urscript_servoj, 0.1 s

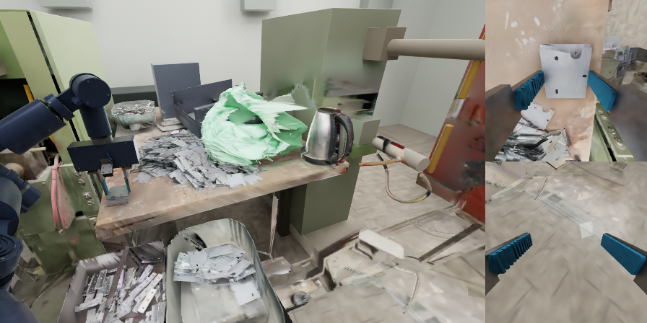R joints 123 -100 107 21 -57 -8 -142, 638 -430 -474, 74 -4 -68, -3 -100 2, 92. L joints -145 -18 122 -95 -81 115 114, 408 685 36, -1 0 -100, -77 63 1, 57. Torso joints 224. Base. Head 34 28. Camera 130 37 443, 73 49 -48, 55 -84 -1
servoj([2.1519, -1.7377, 1.8681, 0.3746, -0.9872, -0.1399, -2.4820]) # right
rq_move(0) # right
servoj([-2.5222, -0.3080, 2.1206, -1.6520, -1.4134, 2.0109, 1.9941]) # left
rq_move(97) # left
set_torso([0.224])
set_base([0.000, 0.000, 0.0000])
set_head([0.5944, 0.4869])

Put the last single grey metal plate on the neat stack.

rq_move(3) # right
servoj([-2.4952, -0.2869, 2.1141, -1.6667, -1.4254, 1.9911, 1.9942]) # left
rq_move(107) # left
set_base([0.000, 0.000, 0.0004])
set_head([0.5926, 0.4870])
